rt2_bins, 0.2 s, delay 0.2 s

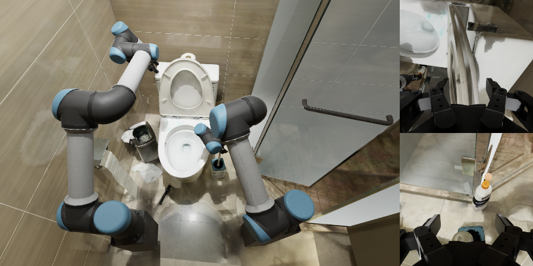R 498 -172 421, 4 -58 -81, -100 -7 -1, 80. L 828 230 820, 7 -47 -88, 100 4 6, 56. Camera -186 43 1641, 55 -4 -84, -6 -100 0

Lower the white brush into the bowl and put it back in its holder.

0 128 133 128 128 128 128 40 128 128 128 128 128 128 88
